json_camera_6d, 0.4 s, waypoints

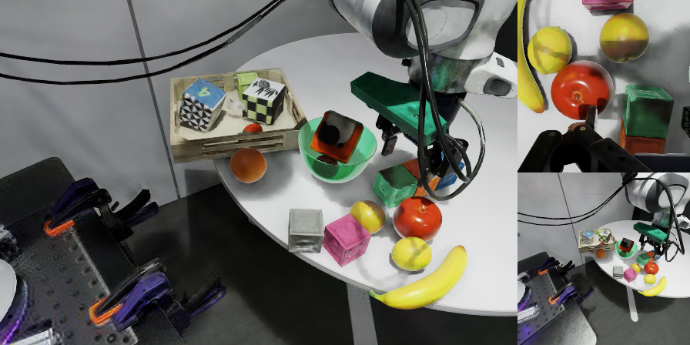R 243 -8 585, 0 71 70, -46 -63 63, 76. Camera 519, -1 -71 -70
{"arm": {"position": [0.243, -0.008, 0.585], "rotation": [-0.890, 0.320, -0.324, -0.455, -0.625, 0.634], "gripper": 0.076}}

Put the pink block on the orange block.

{"arm": {"position": [0.144, 0.054, 0.526], "rotation": [-0.858, 0.360, -0.367, -0.514, -0.600, 0.614], "gripper": 0.076}}
